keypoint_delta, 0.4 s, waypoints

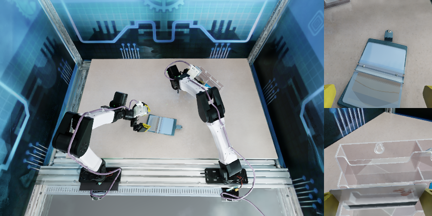R 203 876 709, 74 39 55, 59 2 -80, 85. L -80 866 433, 86 51 5, 7 -1 -100, 93. Camera 953, -1 87 50, 100 1 0

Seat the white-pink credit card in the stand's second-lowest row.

R498507495507496493495495511 L500499500501500497499501505
